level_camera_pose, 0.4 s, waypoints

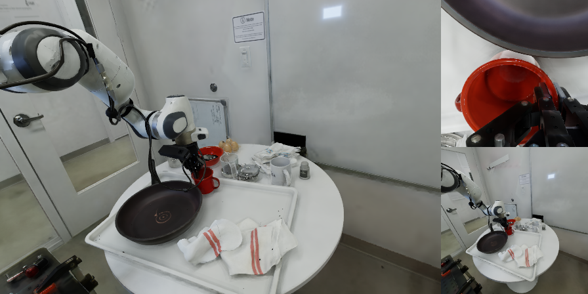R -181 513 816, 1 100 1, -82 1 57, 9. Camera 584, -6 43 90, 99 15 0
R455628454501600501418501557009

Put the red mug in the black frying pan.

R450607449500600499418501557000
